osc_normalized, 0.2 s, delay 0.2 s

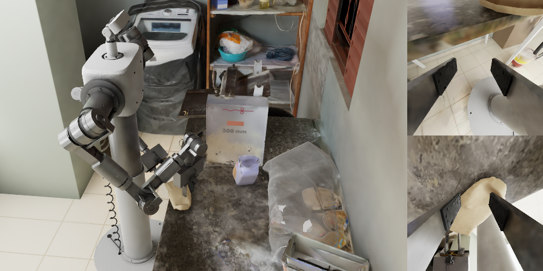R 315 -102 82, -5 4 -100, -54 -84 -1, 44. L 171 131 -34, 70 -41 -58, -51 -86 0, 55. Camera 537 -1562 1411, -8 82 -56, 99 10 0

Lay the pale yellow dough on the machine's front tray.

[0.008, -0.199, 0.000, 0.025, 0.007, -0.347, 0.04, 0.000, 0.000, 0.000, 0.000, 0.000, 0.000, -0.17]
